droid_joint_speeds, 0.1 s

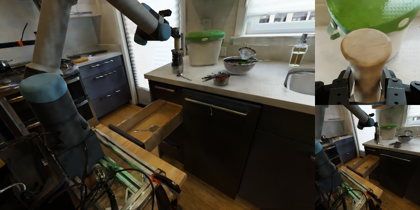R joints -185 -59 96 -184 -95 3, 798 49 244, 83 -15 -54, -18 -98 0, 32. Camera -87 -568 352, 62 61 -50, 65 -75 -11

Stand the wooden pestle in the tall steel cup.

[0.00, 0.00, 0.00, 0.00, 0.00, 0.00, 1.00]
